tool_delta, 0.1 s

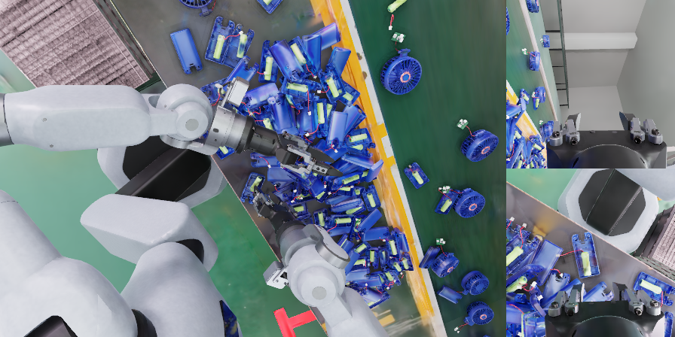R 131 658 -421, -13 99 -4, -84 -9 54, 44. L 238 516 -286, 92 -15 -36, -14 -99 5, 60. Camera 753, 14 87 -47, 99 -16 0

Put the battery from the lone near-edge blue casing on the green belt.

R517488531511501487500 L474513486493491492501
